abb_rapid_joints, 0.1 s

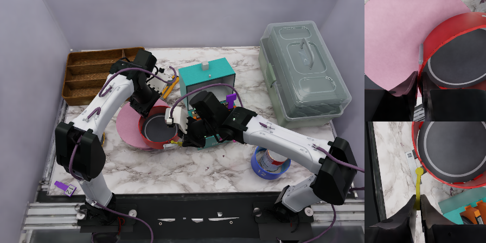R joints 52 86 70 -32 -22 -24, 195 36 174, 6 73 -68, 100 -9 -1, 5. L joints -23 101 94 -69 6 18, 319 169 163, 18 -18 -97, -66 -75 1, 4. Camera -156 38 956, 48 0 -88, -1 -100 -1
T_ROB_R: MoveAbsJ [52.4,86.4,70.4,-31.8,-22.5,-23.5], vmax, fine, tool0;
T_ROB_R: g_MoveTo 4.9;
T_ROB_L: MoveAbsJ [-22.8,101.1,94.4,-69.3,6.2,18.0], vmax, fine, tool0;
T_ROB_L: g_MoveTo 3.5;

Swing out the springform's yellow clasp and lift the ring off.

T_ROB_R: MoveAbsJ [58.4,82.0,65.5,-26.9,-2.2,-2.2], vmax, fine, tool0;
T_ROB_R: g_MoveTo 0.0;
T_ROB_L: MoveAbsJ [-22.3,99.5,91.9,-67.7,4.5,13.7], vmax, fine, tool0;
T_ROB_L: g_MoveTo 0.0;
